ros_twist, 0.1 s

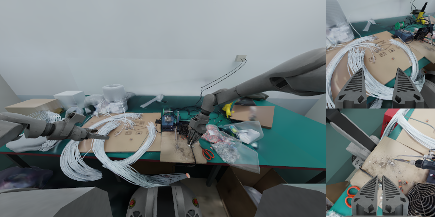R 330 -187 56, -17 29 -94, 86 52 1, 14. L 333 419 144, 61 -36 -71, -50 -87 0, 119. Base. Camera -129 24 586, 88 -2 -47, -2 -100 1

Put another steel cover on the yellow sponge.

right_twist: {linear: {x: -0.001, y: 0.033, z: -0.026}, angular: {x: 0.04, y: 0.01, z: 0.15}}
right_gripper: {position: 0.016}
left_twist: {linear: {x: 0.000, y: 0.000, z: 0.000}, angular: {x: 0.00, y: 0.00, z: 0.00}}
left_gripper: {position: 0.119}
cmd_vel: {linear: {x: 0.000, y: 0.000}, angular: {z: 0.00}}
